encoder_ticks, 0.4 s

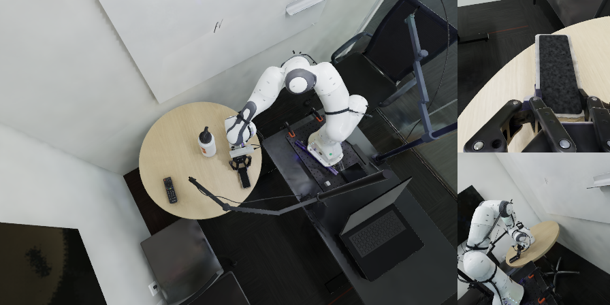R joints 22 51 38 -122 32 139 40, 490 -86 21, 21 78 -59, 96 -27 -1, 44. Camera 715 140 1384, -15 -26 -95, -86 50 0
2294,2625,2477,658,2410,3628,2498,44

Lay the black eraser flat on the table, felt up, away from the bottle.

2289,2638,2482,667,2413,3628,2490,5
